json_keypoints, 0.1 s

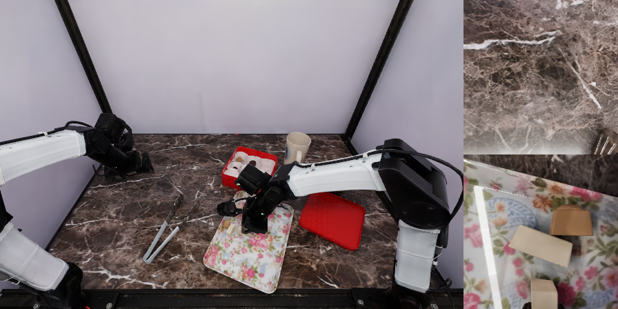R 203 -33 32, 2 35 -94, 99 -12 -2, 15. L 347 322 123, 39 -19 -90, 13 -96 26, 95. Camera -171 11 658, 76 0 -65, 0 -100 0
{"right": {"points": [200.5, -75.0, 144.8, 185.6, -30.8, 32.8, 220.3, -35.1, 32.0]}, "left": {"points": [300.8, 344.8, 231.8, 354.7, 266.9, 138.2, 339.4, 377.4, 108.6]}}

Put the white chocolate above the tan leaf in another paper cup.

{"right": {"points": [230.7, -78.1, 214.0, 216.4, -27.7, 105.1, 244.6, -27.5, 105.1]}, "left": {"points": [300.8, 344.9, 232.0, 354.9, 267.0, 138.5, 339.6, 377.5, 108.8]}}
